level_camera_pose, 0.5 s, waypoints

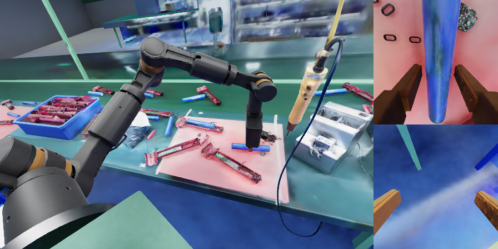R 651 785 -27, 49 75 44, 67 -1 -74, 72. L 173 528 495, 0 100 0, -24 0 -97, 32. Base. Head 46 42. Camera 554, -9 61 78, 99 15 0
R663696243549575544567499426072 L543632374500600500476500403032 B500500500 E500500

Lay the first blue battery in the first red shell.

L543632374500600500476500403018
